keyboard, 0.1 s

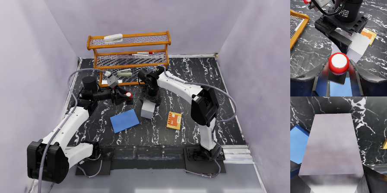R 11 741 387, -9 99 5, 96 10 -25, 66. L -104 634 390, 93 18 30, 33 -10 -94, 35. Camera 853, -2 86 51, 100 2 0

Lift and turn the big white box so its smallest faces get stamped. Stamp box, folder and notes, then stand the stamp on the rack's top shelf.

R> x40 L> w1 x35
